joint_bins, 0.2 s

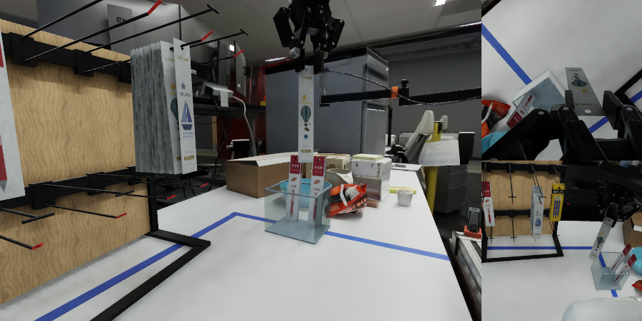R joints -2 -38 -10 -143 -2 103 29, 337 -67 378, -4 9 -100, 62 78 5, 33. Camera 191 398 267, 54 -83 -13, -84 -54 -2

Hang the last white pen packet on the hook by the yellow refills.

139 124 133 127 129 127 114 0
